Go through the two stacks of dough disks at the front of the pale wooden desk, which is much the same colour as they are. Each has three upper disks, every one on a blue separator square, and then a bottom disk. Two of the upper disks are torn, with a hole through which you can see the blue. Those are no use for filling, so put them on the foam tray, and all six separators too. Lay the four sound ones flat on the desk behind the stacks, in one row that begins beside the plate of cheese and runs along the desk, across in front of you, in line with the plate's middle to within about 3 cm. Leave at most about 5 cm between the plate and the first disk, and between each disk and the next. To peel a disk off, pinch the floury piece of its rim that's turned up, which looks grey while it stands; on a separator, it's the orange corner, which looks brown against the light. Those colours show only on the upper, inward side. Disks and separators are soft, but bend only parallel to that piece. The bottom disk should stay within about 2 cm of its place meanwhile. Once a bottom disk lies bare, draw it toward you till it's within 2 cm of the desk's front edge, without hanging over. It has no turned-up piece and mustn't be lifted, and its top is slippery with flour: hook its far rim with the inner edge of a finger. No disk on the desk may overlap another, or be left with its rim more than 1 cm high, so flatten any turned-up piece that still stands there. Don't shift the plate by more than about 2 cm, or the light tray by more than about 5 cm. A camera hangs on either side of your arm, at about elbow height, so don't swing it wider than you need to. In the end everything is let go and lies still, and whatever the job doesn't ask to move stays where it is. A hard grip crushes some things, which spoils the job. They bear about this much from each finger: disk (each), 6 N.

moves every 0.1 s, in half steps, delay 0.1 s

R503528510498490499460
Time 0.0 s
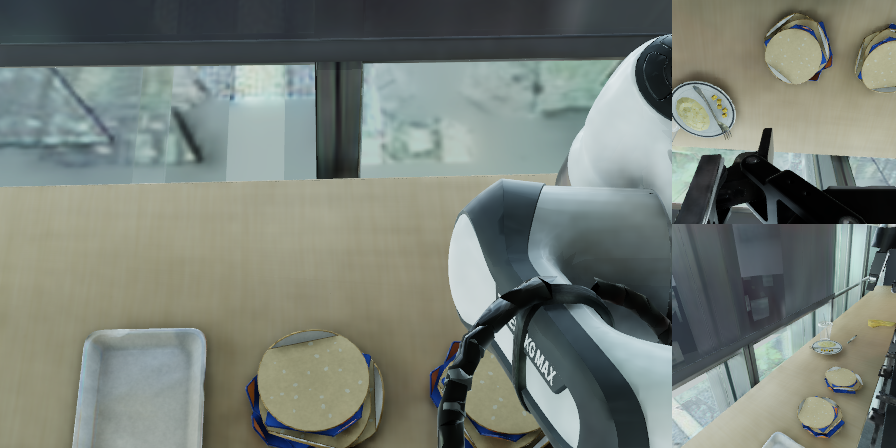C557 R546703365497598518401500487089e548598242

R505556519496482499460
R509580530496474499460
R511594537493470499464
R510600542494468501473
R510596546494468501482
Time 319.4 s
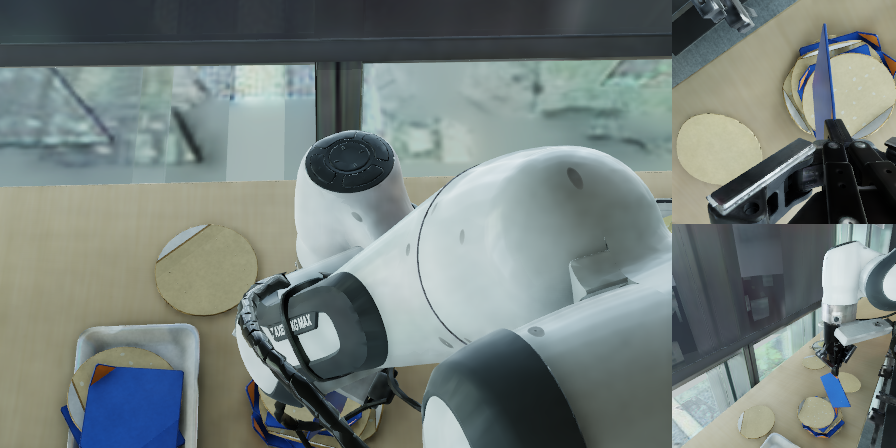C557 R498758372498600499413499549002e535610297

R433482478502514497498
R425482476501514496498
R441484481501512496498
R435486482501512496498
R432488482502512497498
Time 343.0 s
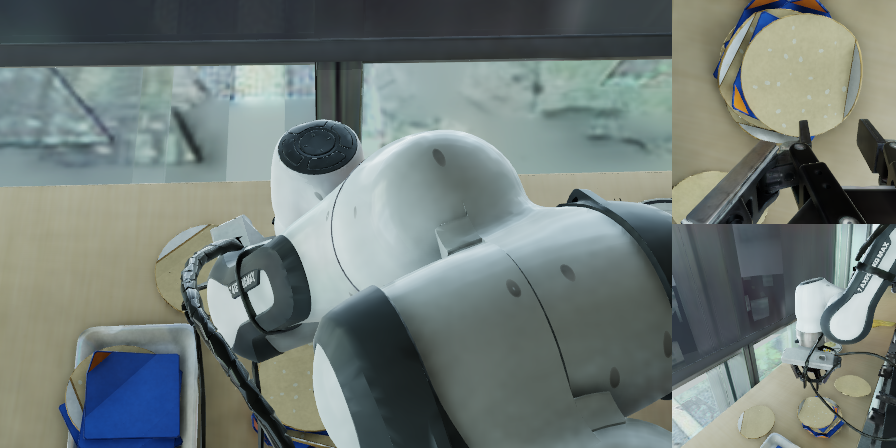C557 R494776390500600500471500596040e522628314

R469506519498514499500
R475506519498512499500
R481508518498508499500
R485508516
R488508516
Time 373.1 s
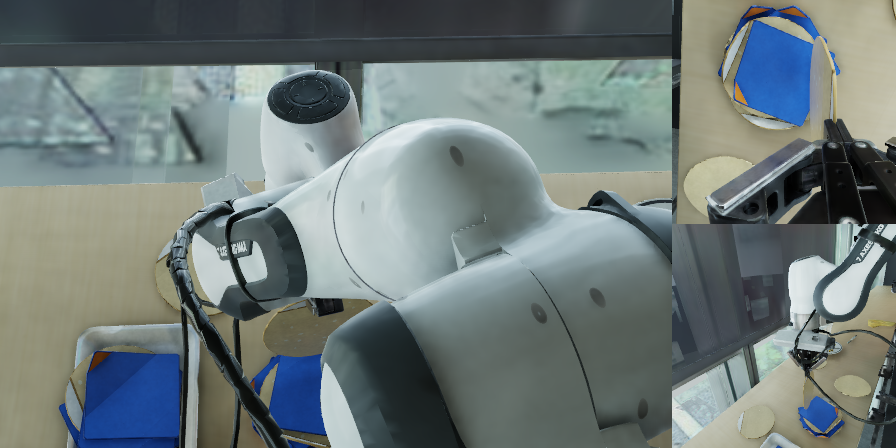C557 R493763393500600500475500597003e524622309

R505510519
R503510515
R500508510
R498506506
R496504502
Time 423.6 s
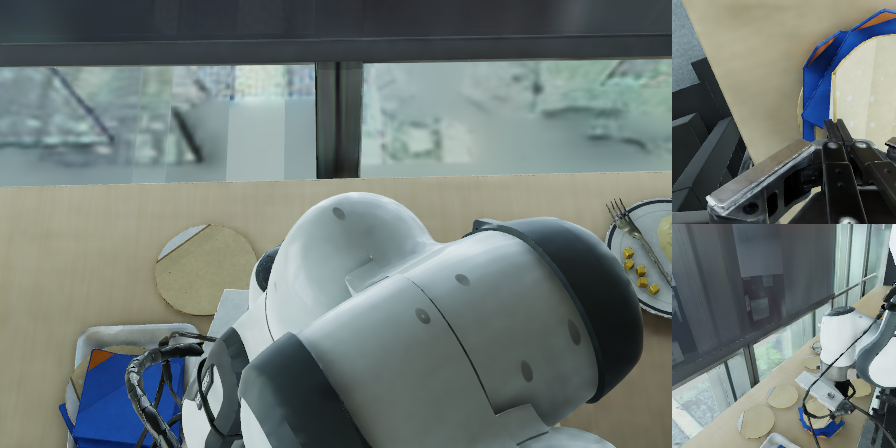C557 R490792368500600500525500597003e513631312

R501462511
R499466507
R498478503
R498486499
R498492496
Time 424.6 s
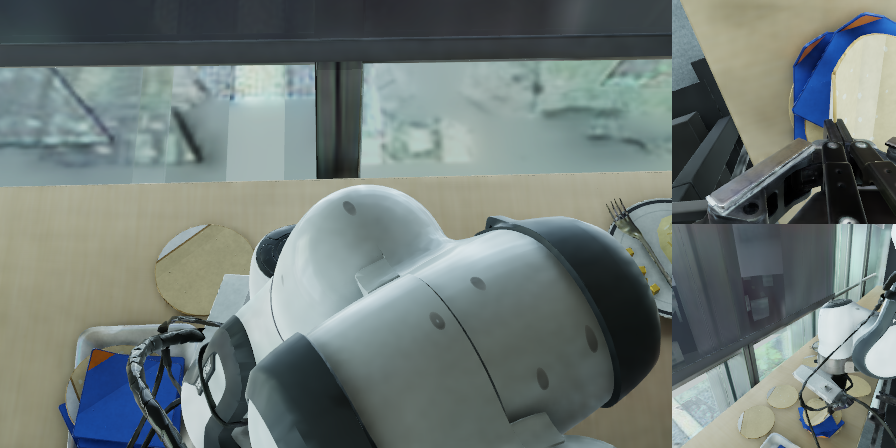C557 R490788370500600500525500597003e514628310

R501500496
hold
hold
hold
hold
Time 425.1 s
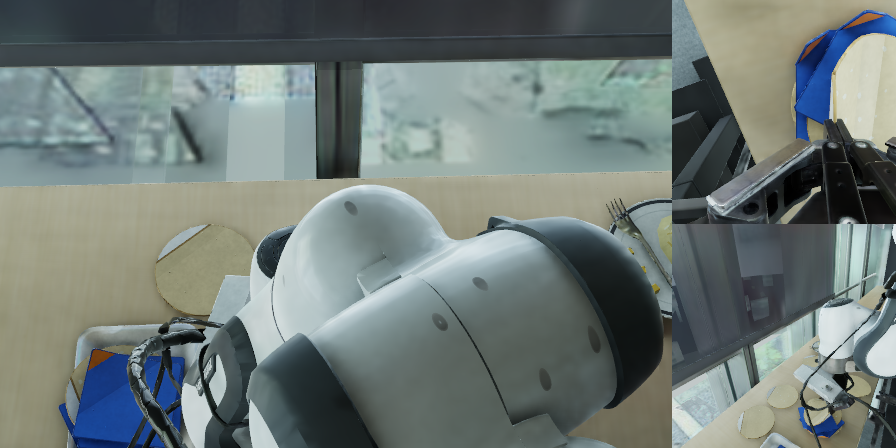C557 R490787369500600500525500597003e514628310

hold
R499480507
R502458514
R503460512
R505470507
R503484500
R504496495
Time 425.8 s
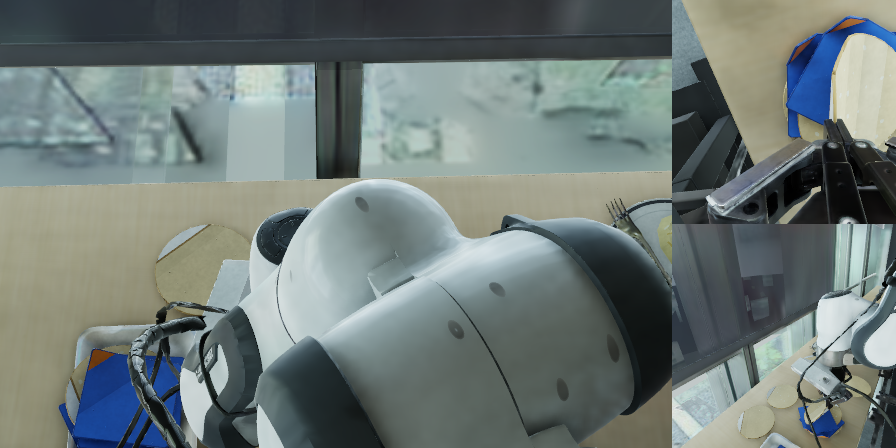C557 R490782371499600501525500597003e515625308

R504502495
R504504498
hold
hold
hold
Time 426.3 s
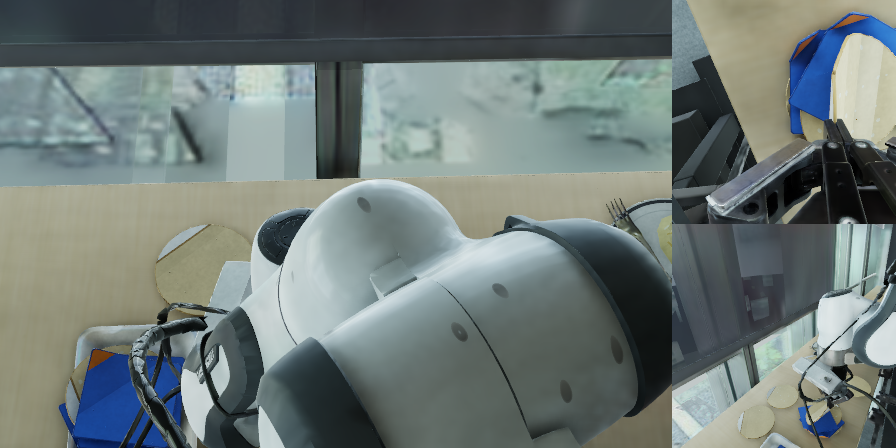C557 R490782370500600500525500597003e516624307

R499480507
R502460514
R500460513
R498468512
R498482506
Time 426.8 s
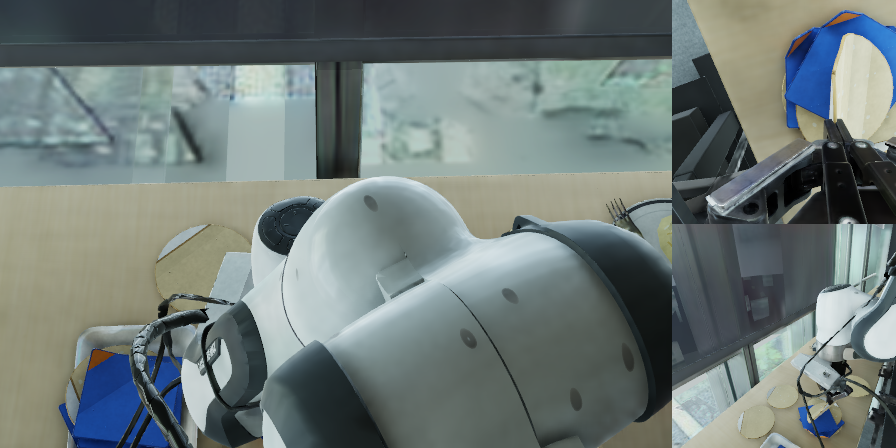C557 R491779372500600500525500597003e516623306

R499494502
hold
hold
hold
R501480506
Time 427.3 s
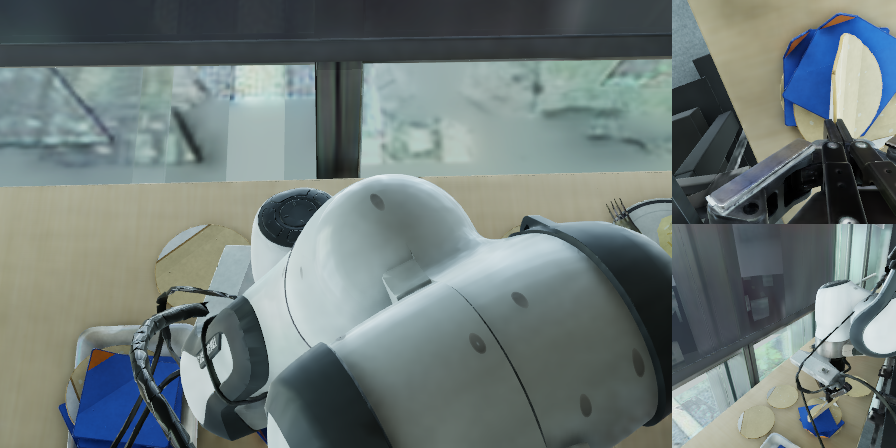C557 R491777372500600500525500597003e517622305

R503460512
R501460511
R500468510
R498482506
R499494502
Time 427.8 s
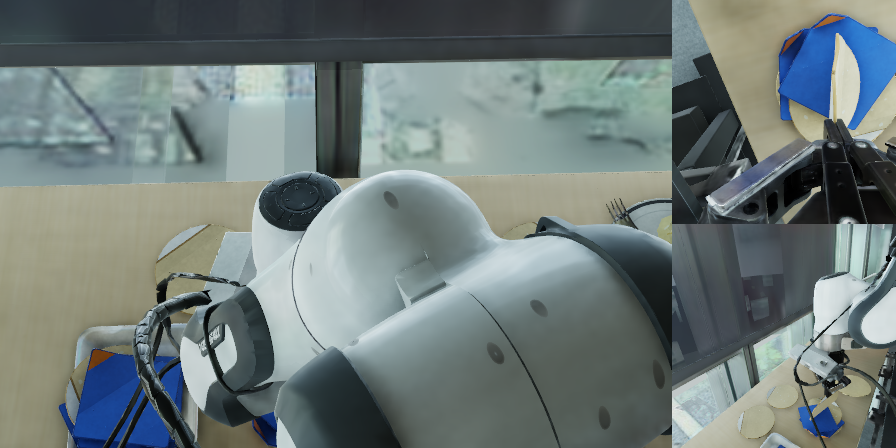C557 R491773374500600500525500597003e518619303

hold
hold
R502480507
R503458512
R503460512
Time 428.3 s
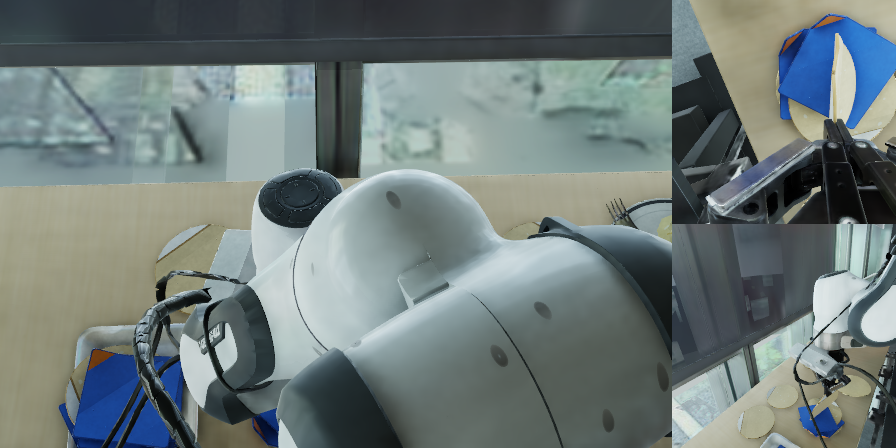C557 R491772374500600500525500597003e519619303

R500466510
R498482506
R498494503
hold
hold
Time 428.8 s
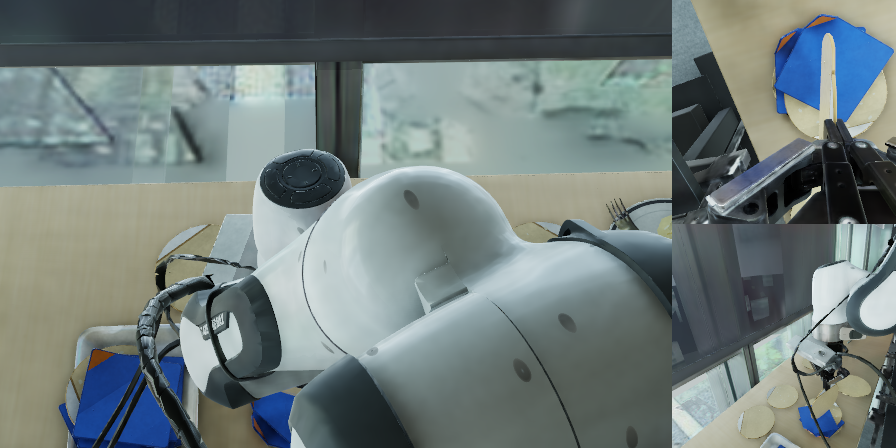C557 R492767375500600500525500597003e520617301

hold
R501480508
R502460514
R502460514
R500468510
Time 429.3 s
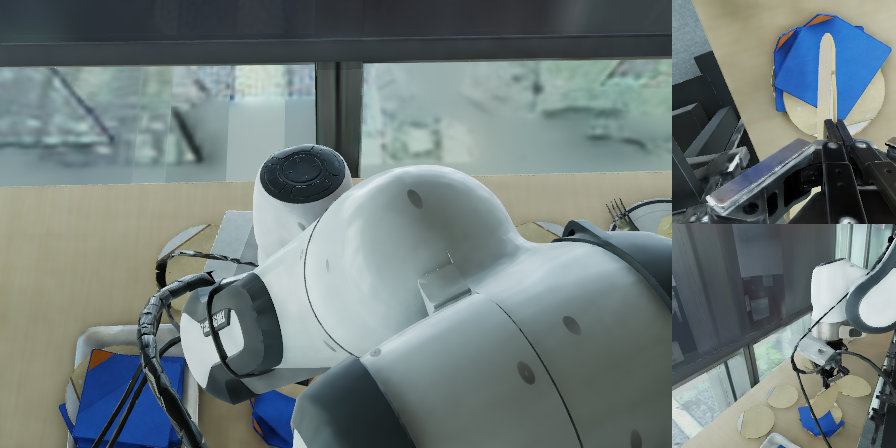C557 R492765376500600500525500597003e521616300

R499480504
R499492502
hold
hold
hold
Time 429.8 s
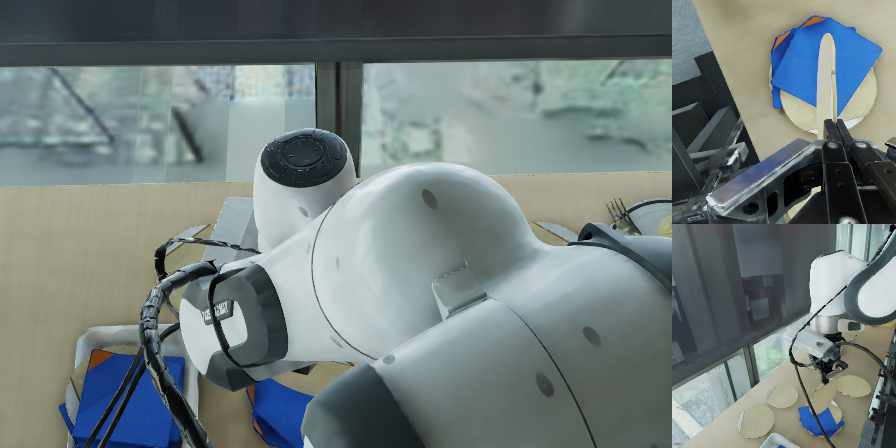C557 R492762376500600500525500597003e522614299

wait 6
R504500508
R507500513
R509502517
R511504519
R511506522
R513508523
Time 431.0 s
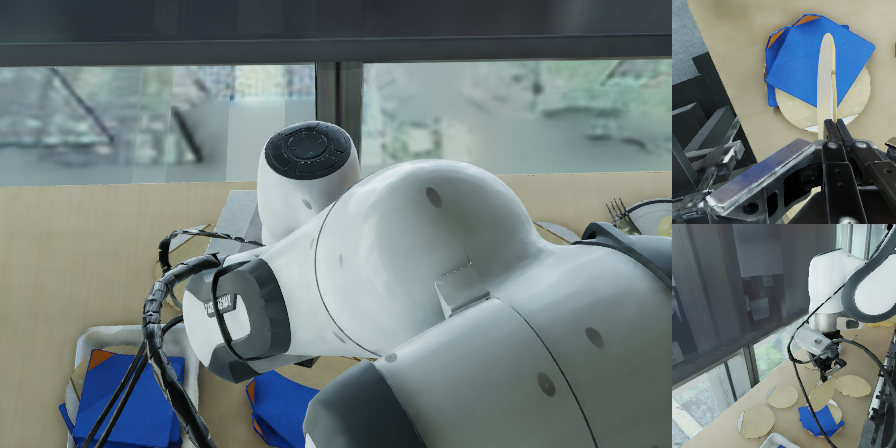C557 R493761378500600500526500597003e522614299

R511510522
R509512517
R507516513
R504516511
R503516510
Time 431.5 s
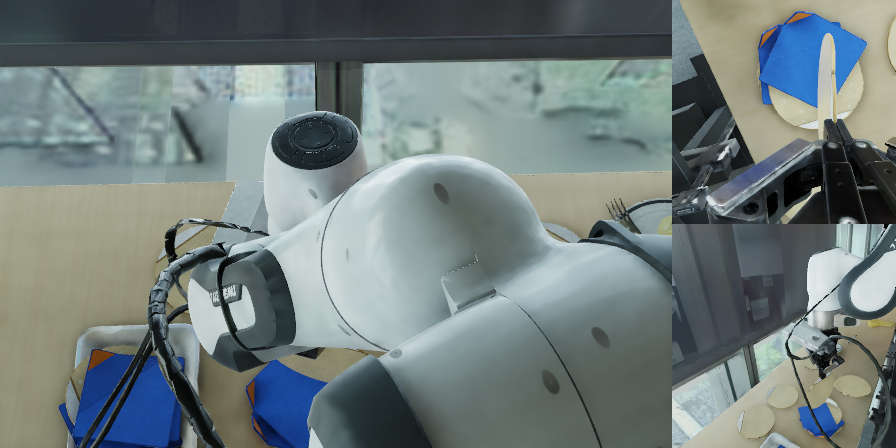C557 R494760380500600501527499596003e522615299

R503516510
R503516510
R503516510
R501512506
R498508503
R494502501
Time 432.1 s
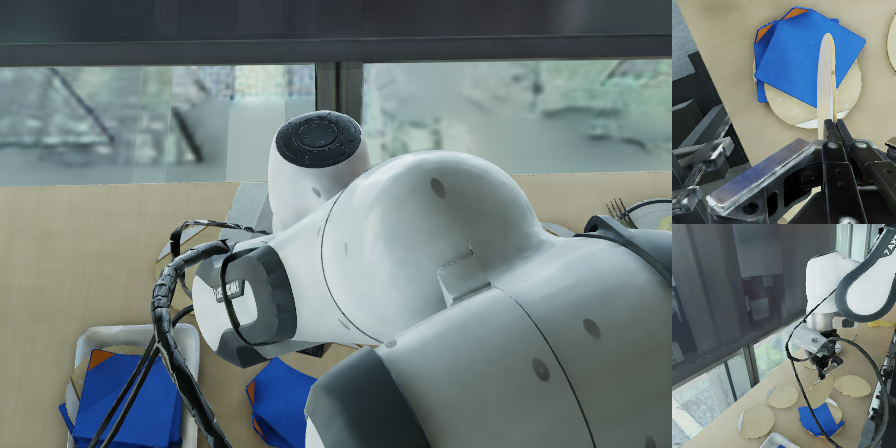C557 R495762381501600500526500597003e522616301

R493498499
R496496499
R498496499
hold
hold
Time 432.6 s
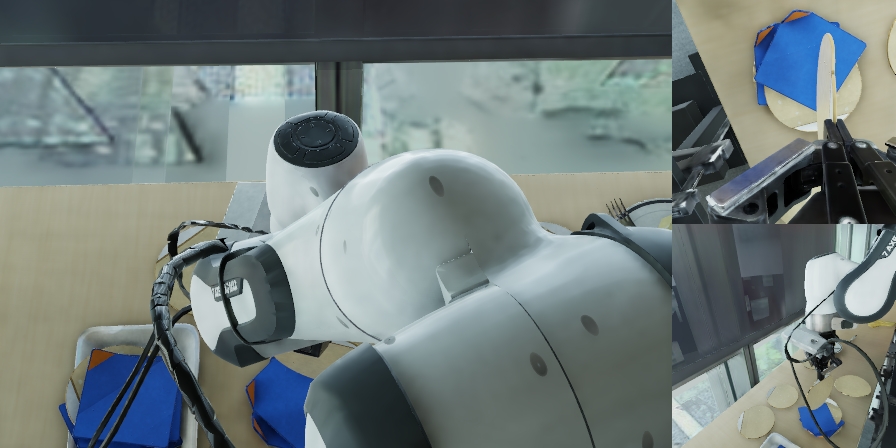C557 R495763381500600500525500597003e522616301

hold
hold
R500498497
R498498496
R498498496
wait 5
R506498505
R508500512
R512500517
R514502521
R513502526
R512502527
R509504527
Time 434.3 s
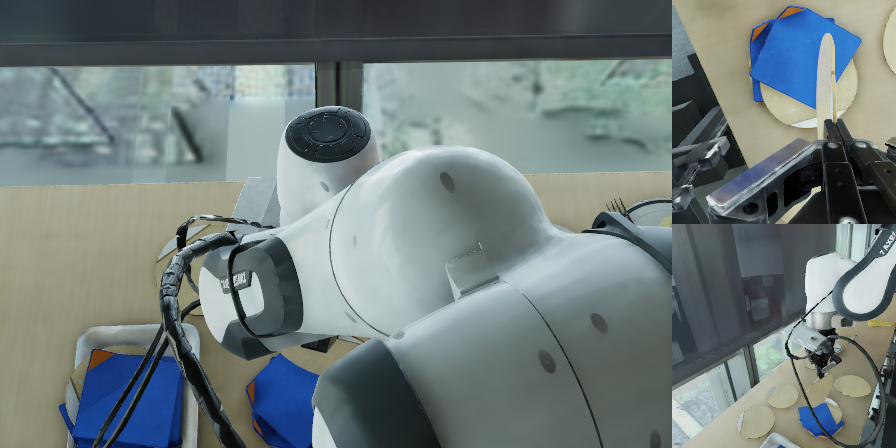C557 R497762383499600500526500597003e523616302

R505506522
R502508517
R500510513
R498510512
R498510512
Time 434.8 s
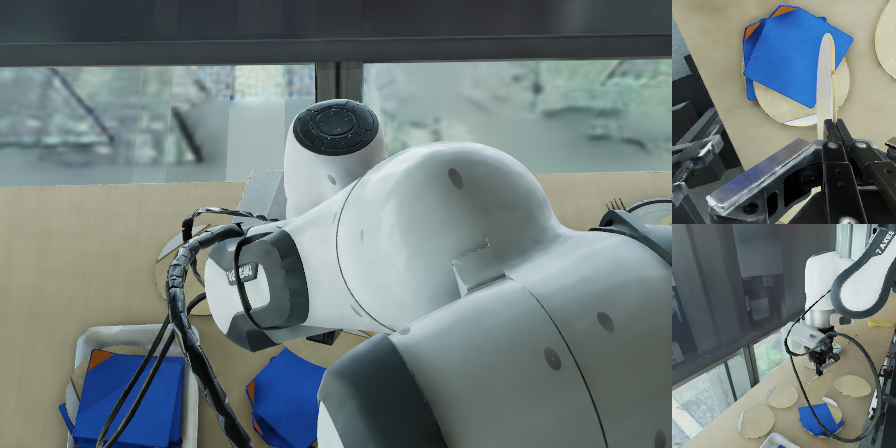C557 R498761384499600501526499597003e523616302

R500510510
R501508506
R502504501
hold
hold
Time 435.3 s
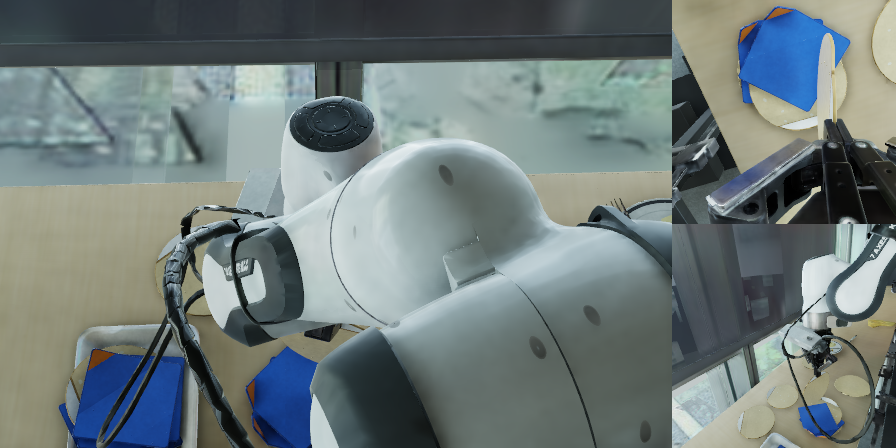C557 R497763386500600500525500597003e523618304

R502496497
R502496497
R502498497
R502496497
R502498497
R501498498
R501498498
R500498497
R500498497
R500498497
R500498497
R500498497
R500498497
R500498497
R500498497
R505498504
R510498510
R512500514
R512500520
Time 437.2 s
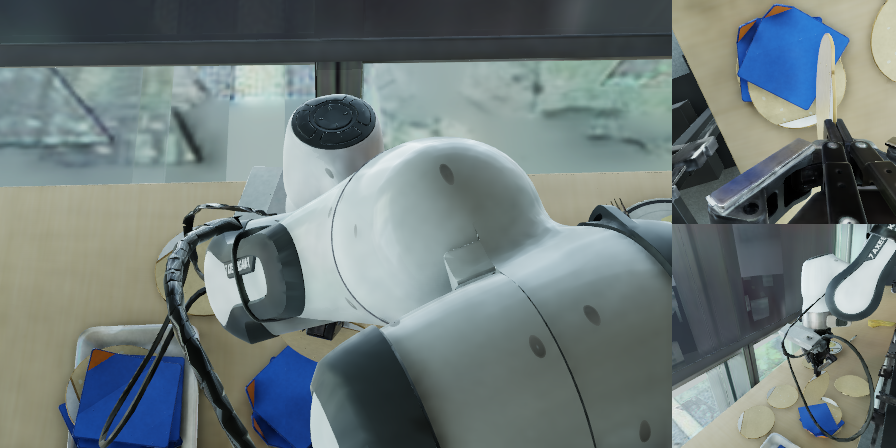C557 R498763386500600500525500597003e523618304

R511500522
R510502526
R509504525
R505506522
R502508517
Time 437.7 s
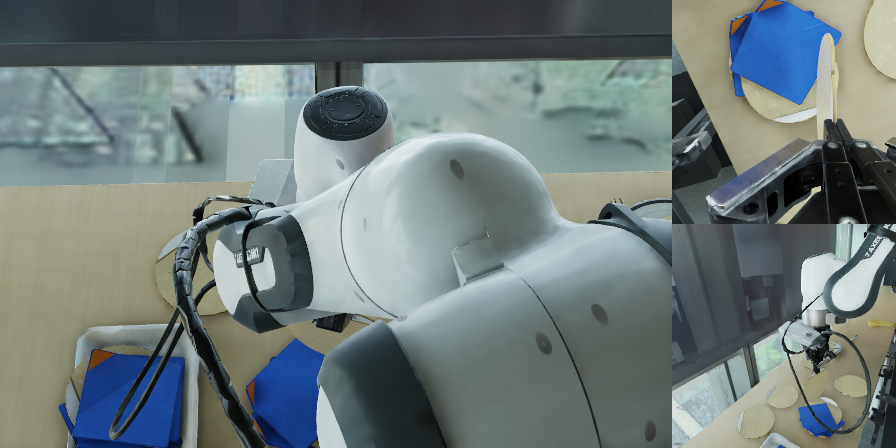C557 R500762388500600500525500597003e524618304

R500508516
R499510514
R499510514
R499510514
R500510510
R498510506
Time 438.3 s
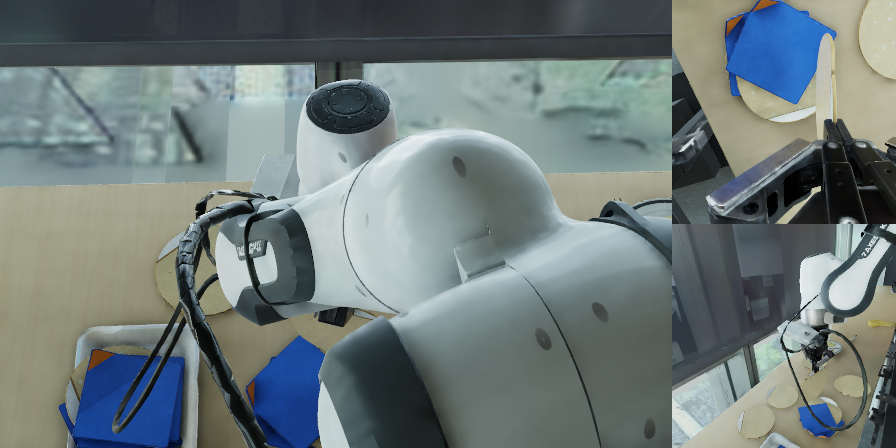C557 R501762390500600500525500597003e524618305

R498506503
R496502499
R496498499
R497496498
R497496498
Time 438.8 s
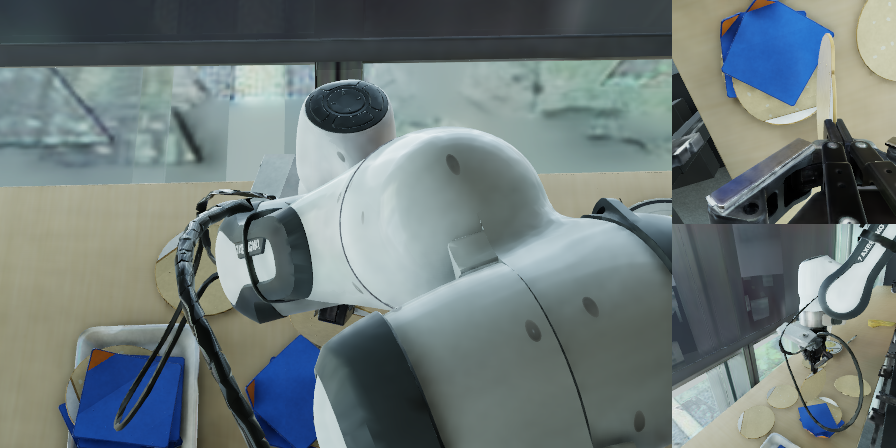C557 R501764391500600500525500597003e523620306

R500496497
R500496497
R501496498
R501496498
R500496497
R500496497
R500496497
R500496497
R501496498
R501498498
R501498496
R501500496
R501500496
R501500496
R508500503
R510502510
R513502516
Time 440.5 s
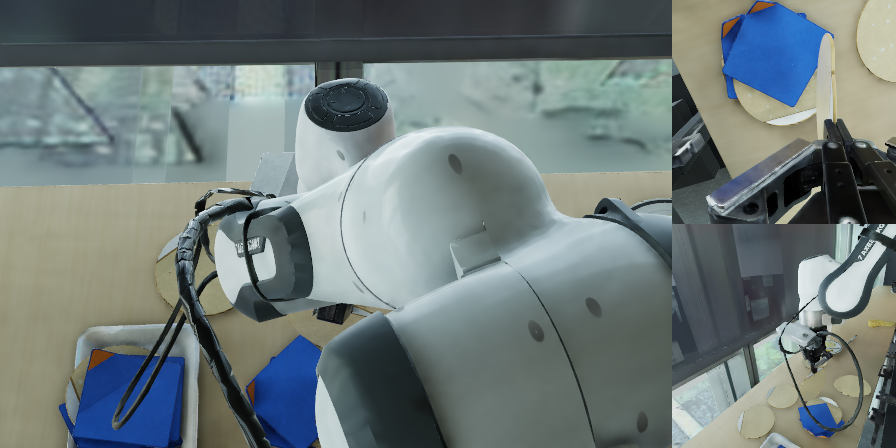C557 R500763391500600500526500597003e523619306

R512502520
R510502523
R509504525
R506504525
R503506522
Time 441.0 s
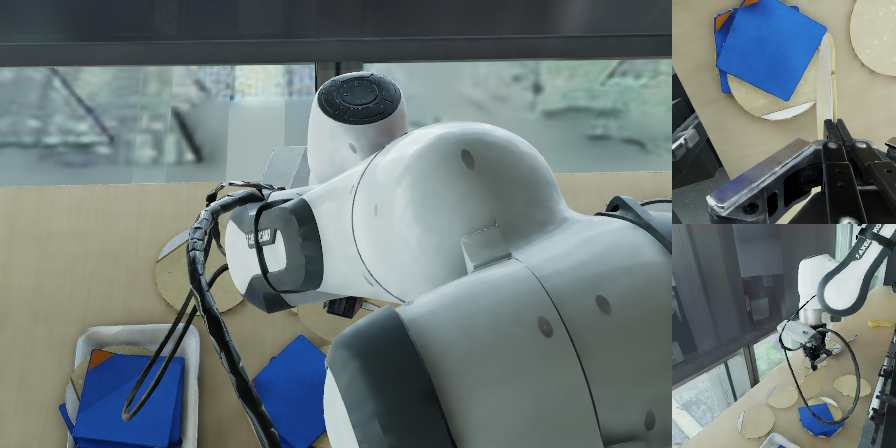C557 R503763392500600500526500596003e524620306

R501508518
R498510516
R498512516
R498512516
R498512516
R497512513
R500512510
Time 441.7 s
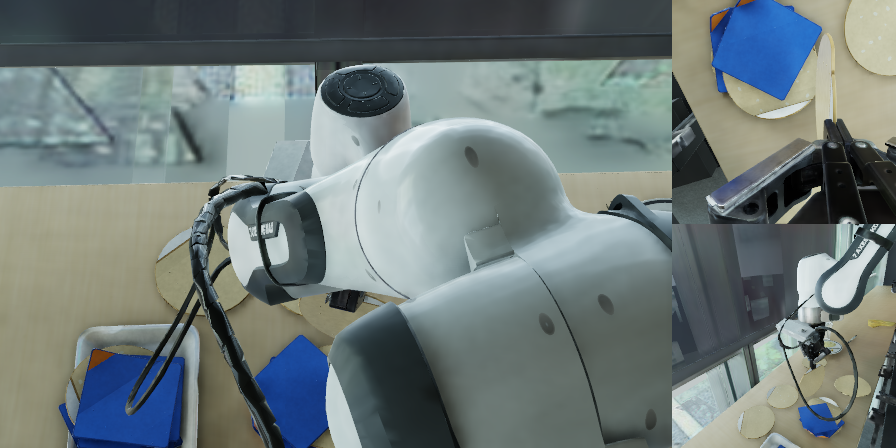C557 R503762394499600500526500597003e525620307

R499510507
R500504503
hold
hold
R501496498
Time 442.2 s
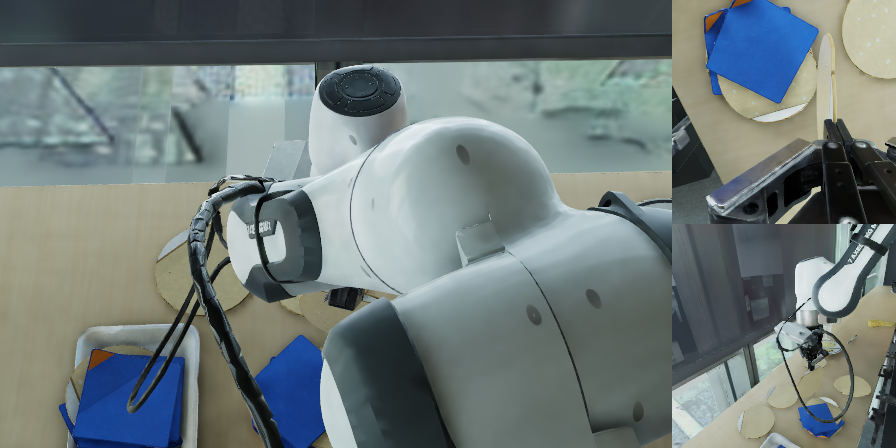C557 R503764395500600500525500597003e524622308

R501496498
R501496498
R501496498
R501496498
R501496498
R501496498
R501496498
R501496498
R500496497
R500496497
R500498497
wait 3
R506502505
R510502510
R513502516
R513502518
R513502523
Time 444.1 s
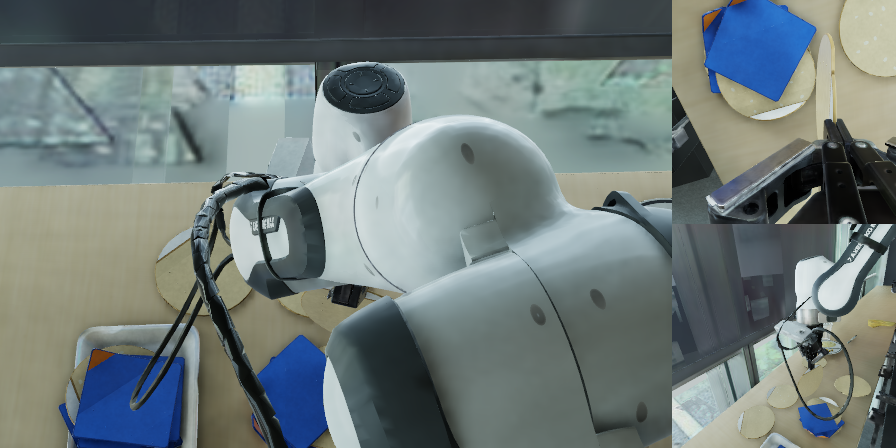C557 R504763396500600500525500597003e524621308

R510504526
R509506525
R505510522
R502512517
R500514516
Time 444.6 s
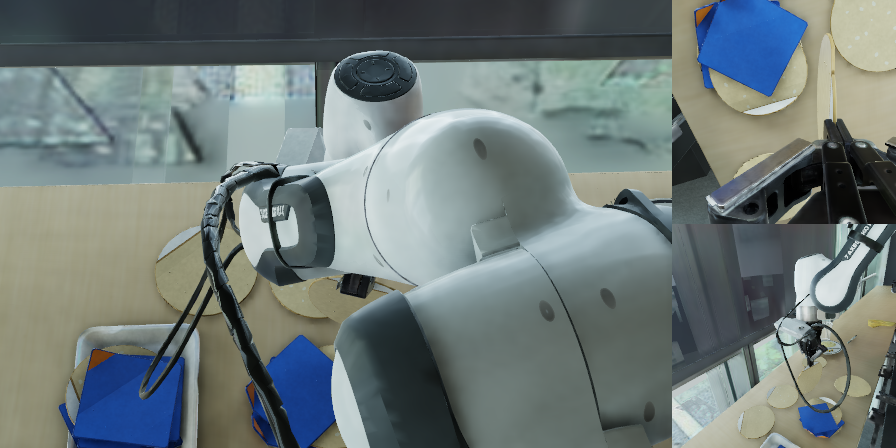C557 R506762398499600500526500597003e525621309

R499514514
R499514514
R500514513
R500512510
R501508506
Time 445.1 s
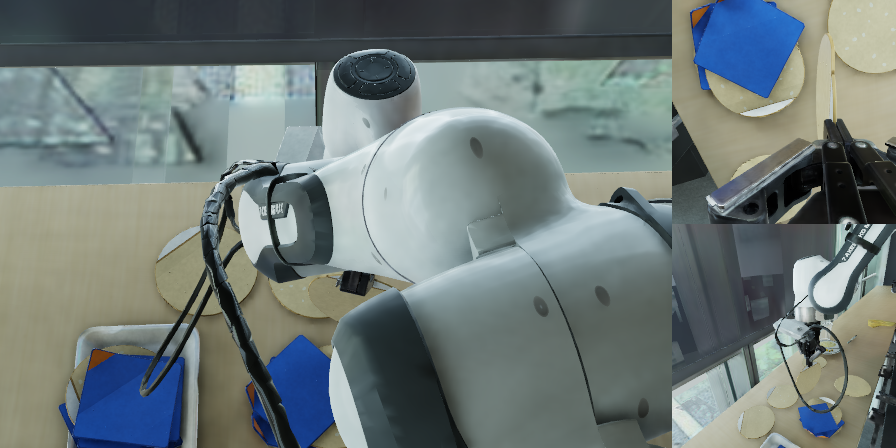C557 R506763399500600500525500597003e525622310

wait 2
R501496498
R500496497
R500496497
R500496497
R500496497
R500496497
R500496497
R500496497
R500496497
R500496497
R500496497
R500496497
R501498496
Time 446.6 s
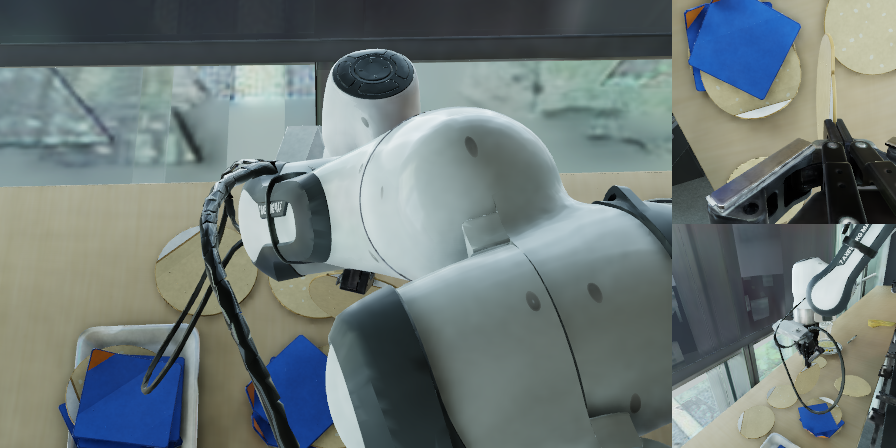C557 R506764400500600500525500597003e525624311

R501500496
R501500496
R501500496
R505502504
R510502510
R512502514
R514502521
R513502523
R512504527
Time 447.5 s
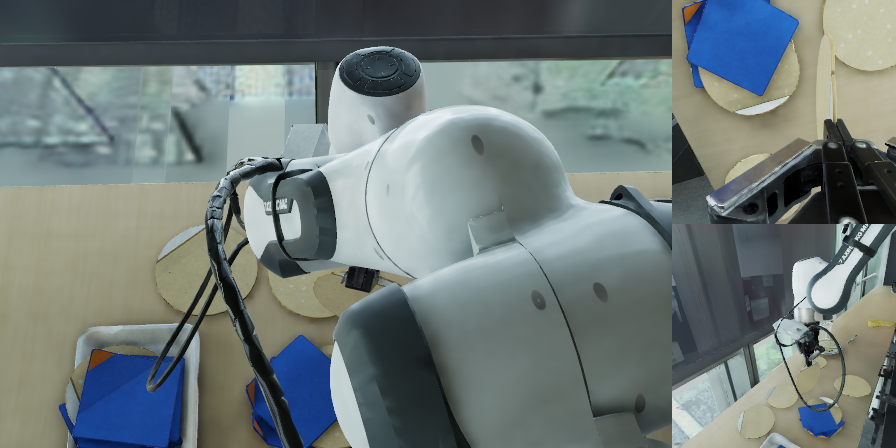C557 R508764400500600500525500597003e525623311

R509506527
R504508524
R501510521
R498512519
R499512517
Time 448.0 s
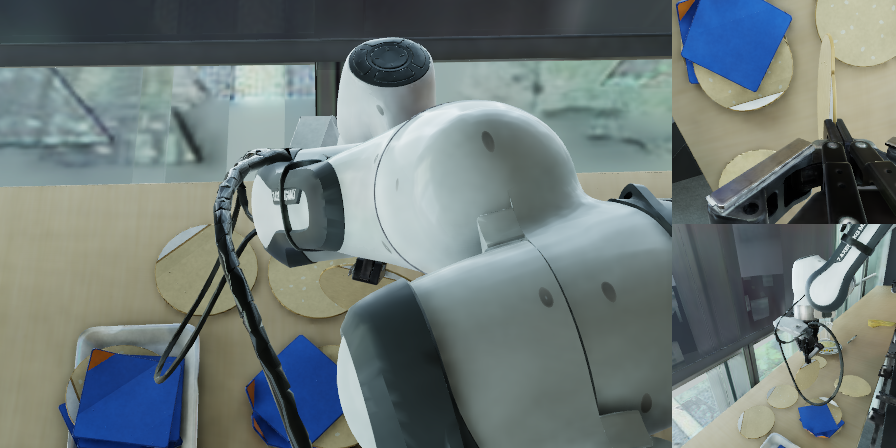C557 R509763402499600500526500597003e526624311

R499512517
R499512517
R498512516
R500512513
R499510507
R500504503
hold
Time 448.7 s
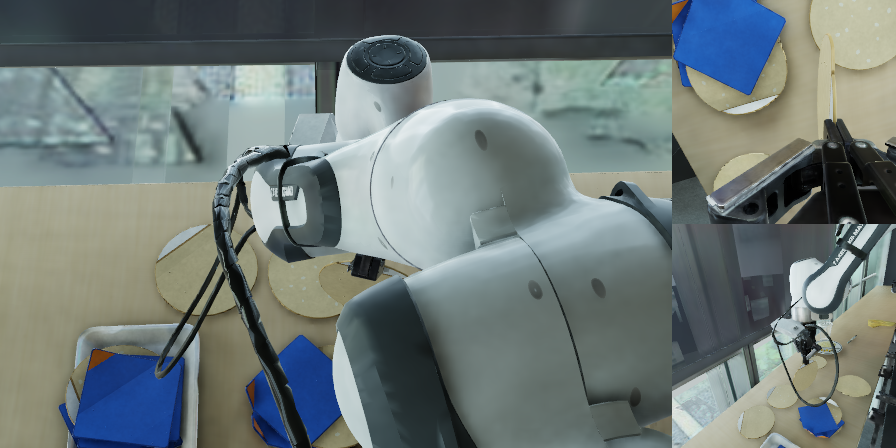C557 R509765404500600500525500597003e526625313

hold
R500496497
R500496497
R500496497
R500496497
R500496497
R500496497
R500496497
R500496497
R500496497
R500496497
R500496497
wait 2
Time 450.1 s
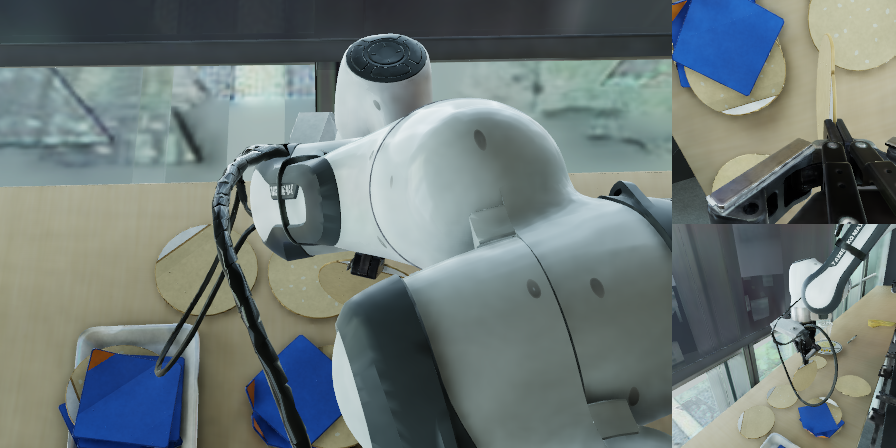C557 R509764404500600500525500597003e526626313

hold
R501502496
R506502505
R510502510
R513504516
R513504518
R513504523
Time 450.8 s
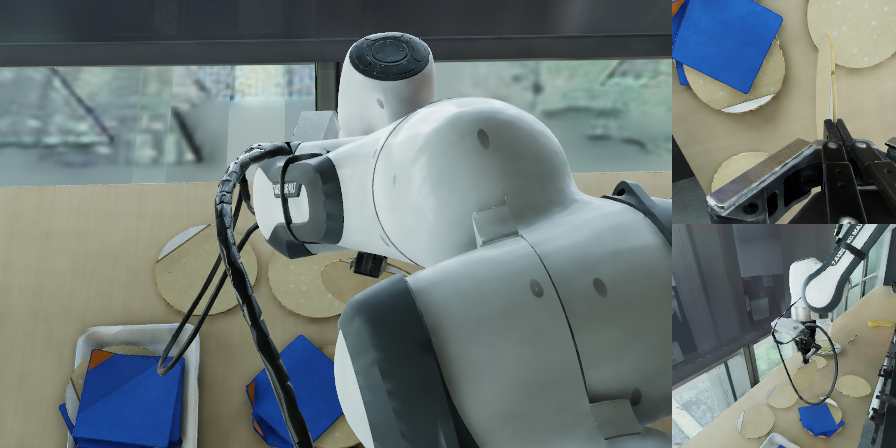C557 R510764405500600500526500597003e526626313

R512504527
R509506527
R506508525
R501512521
R501514518
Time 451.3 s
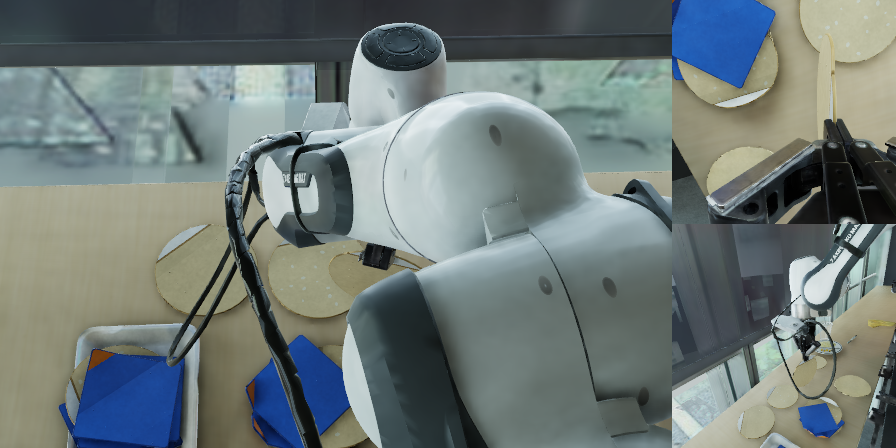C557 R512763406499600500526500597003e527626314

R499516517
R499516517
R499516517
R500514516
R500512513
R499506507
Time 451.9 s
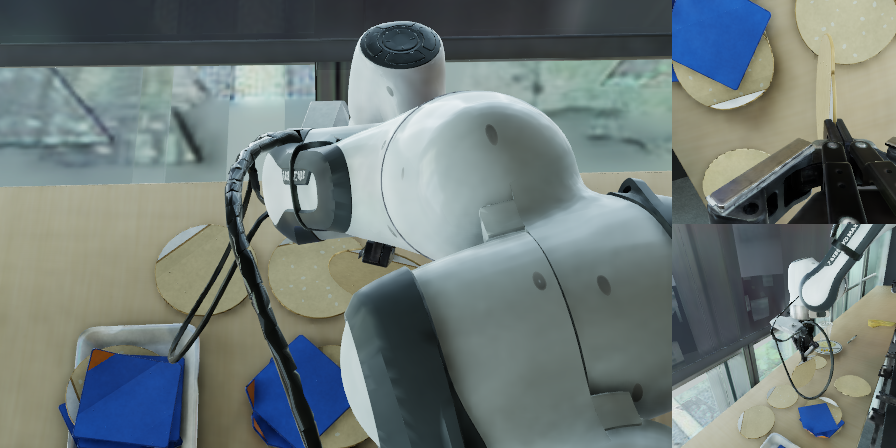C557 R512764408500600500525500597003e527627315

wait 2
R500496497
R500496497
R501496496
R501496496
R501496496
R501496496
R501496496
R501496496
R501496496
R501496496
R501496496
R501498496
R501498496
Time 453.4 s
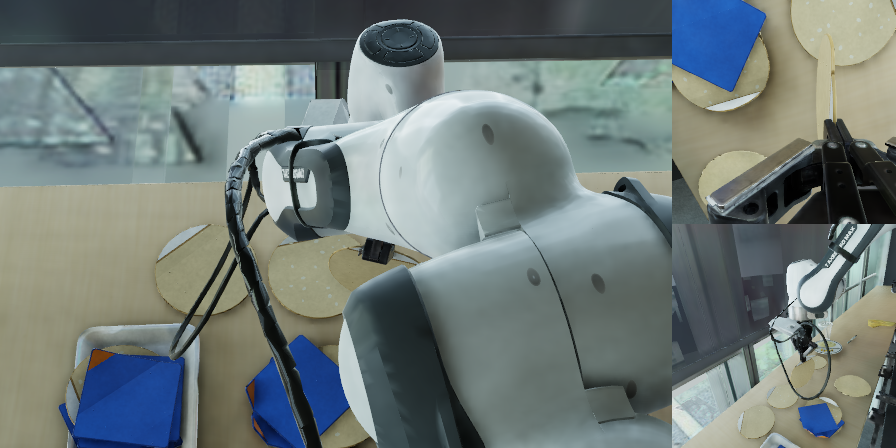C557 R512765409500600500525500597003e526628316

R501500496
hold
R503500505
R507502513
R509502517
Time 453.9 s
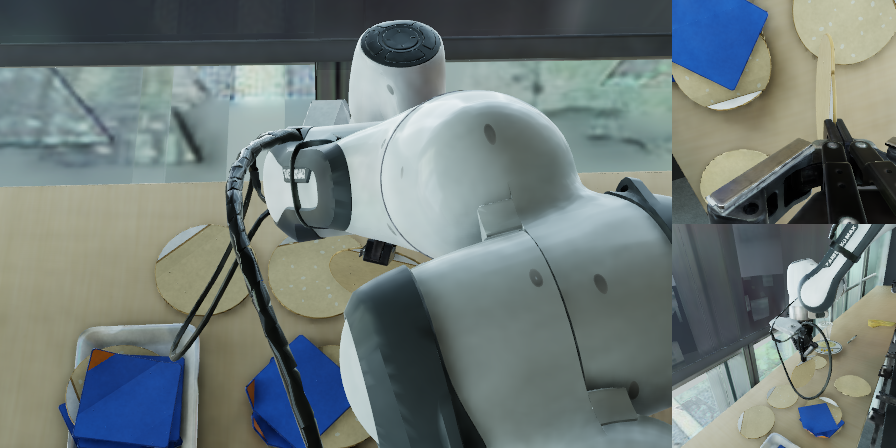C557 R512765409500600500525500597003e527628315

R510502523
R509502527
R506504531
R505506529
R502510527
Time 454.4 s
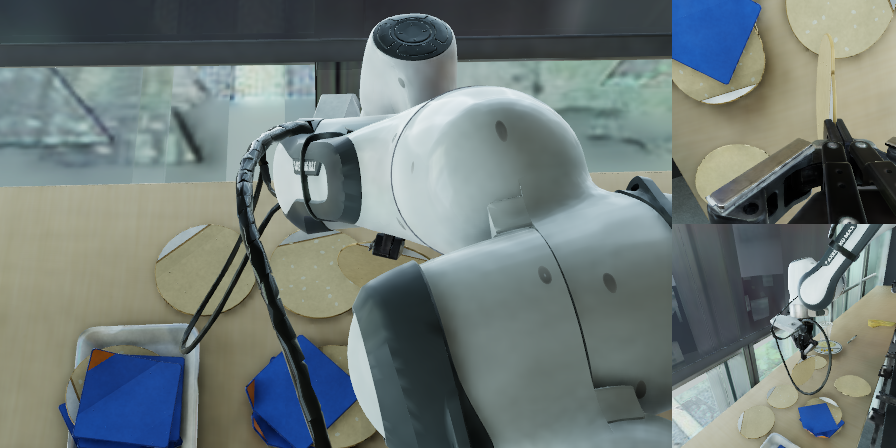C557 R515764410500600500526500597003e528628316

R498512522
R497514520
R495516519
R495516519
R496516518
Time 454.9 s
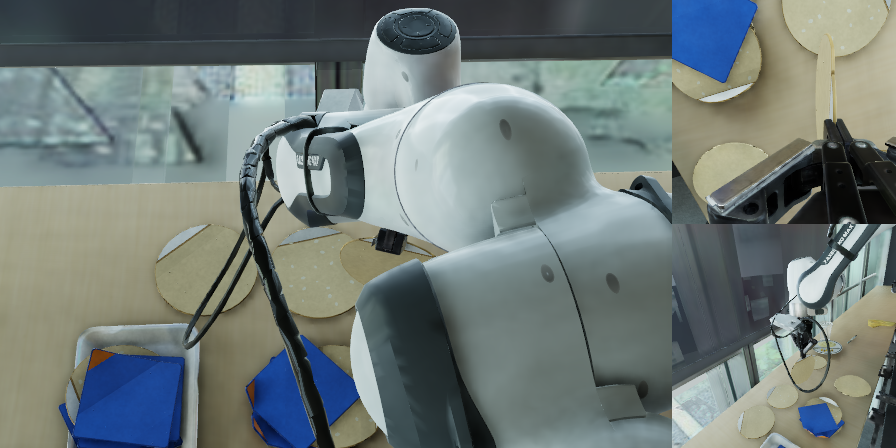C557 R515763411499600500526500597003e528628316

R497512513
R498508509
R499502504
hold
R501496498
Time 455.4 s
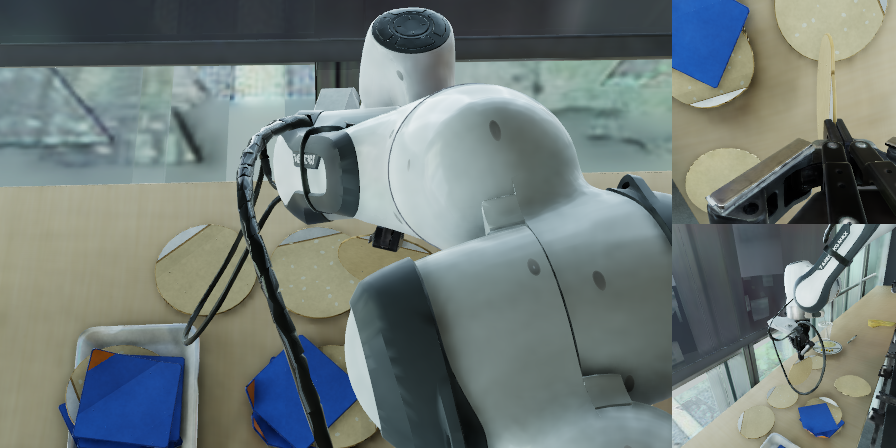C557 R514766414500600500525500597003e527631318

R501496496
R501496496
R501496496
R501496496
R501496496
R501496496
R501496496
R501496496
R501496496
R499496494
R499496494
R499498494
R501498496
hold
